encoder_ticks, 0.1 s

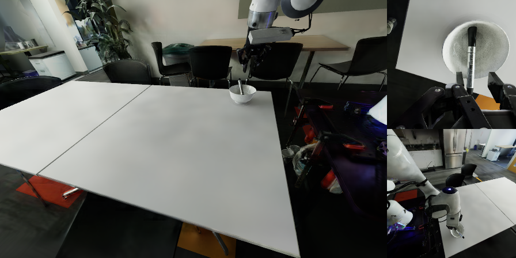R joints -25 9 -5 -147 -29 164 67, 419 -240 166, 7 -21 -98, 94 34 -1, 37. Camera 450 502 391, 26 -75 -61, -96 -27 -7
1761,2150,1994,375,1716,3917,2806,37

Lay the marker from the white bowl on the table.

1769,2184,1976,398,1685,3931,2851,38
